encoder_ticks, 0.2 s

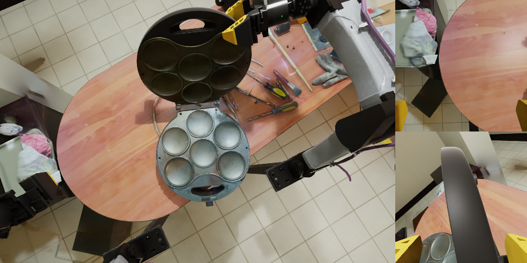R joints -6 103 101 -51 -69 -21, 419 -200 328, 32 90 -29, 77 -42 -48, 68. L joints 13 76 98 -83 5 12, 272 358 321, 49 2 -87, 1 -100 -2, 93. Camera 148 10 775, 16 -8 -98, -44 -90 0
1978,3217,3197,1462,1265,1810,68,2198,2915,3168,1100,2109,2182,93

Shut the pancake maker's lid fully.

2019,3158,3147,1599,1333,1881,62,2198,2915,3168,1100,2109,2182,93
